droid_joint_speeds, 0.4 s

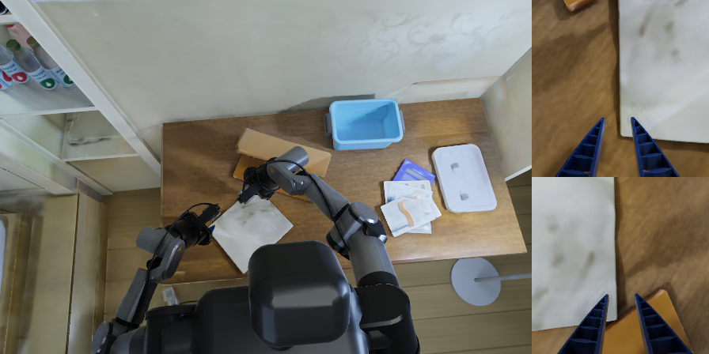R joints -58 -16 43 -54 116 -66 -9, 440 53 42, 2 45 -89, 74 60 32, 32. L joints 1 40 -14 -117 -135 -64 -61, 328 200 38, 38 -36 -85, -78 -63 -9, 30. Camera 61 15 1290, 32 -2 -95, -9 -100 -1

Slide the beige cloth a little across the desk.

[0.04, -0.02, 0.01, -0.02, 0.01, 0.02, 0.00, 0.69, 0.01, -0.03, -0.03, 0.02, -0.04, 0.03, 0.01, 0.70]
